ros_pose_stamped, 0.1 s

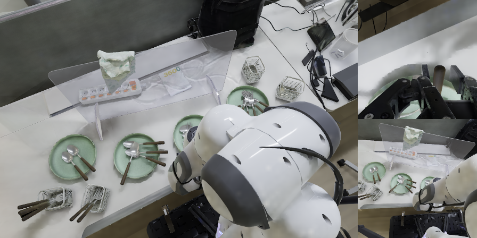R 302 25 49, 0 0 -100, 42 91 0, 36. Camera 138 173 1039, 34 -17 -92, -45 -89 0
pose: {position: {x: 0.3021, y: 0.0246, z: 0.0487}, orientation: {x: -0.214, y: -0.977, z: -0.001, w: 0.001}}
gripper: {position: 0.0361}

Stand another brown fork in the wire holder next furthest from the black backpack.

pose: {position: {x: 0.3024, y: 0.0245, z: 0.0491}, orientation: {x: -0.214, y: -0.977, z: -0.001, w: 0.001}}
gripper: {position: 0.0359}
